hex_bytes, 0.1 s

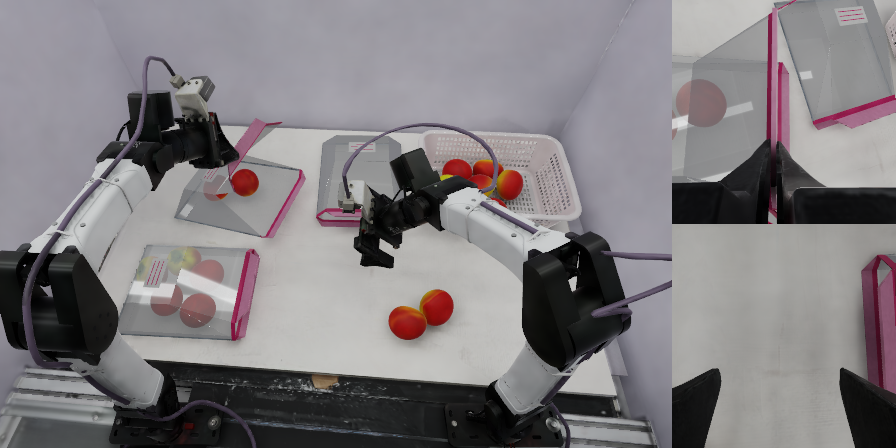R 42 713 452, -71 70 13, 11 -8 99, 87. L -224 596 596, 46 50 74, 89 -31 -34, 3. Camera 838, -2 82 57, 100 3 0

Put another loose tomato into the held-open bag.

7987817B98387C07E30A6800800800800800800FFF
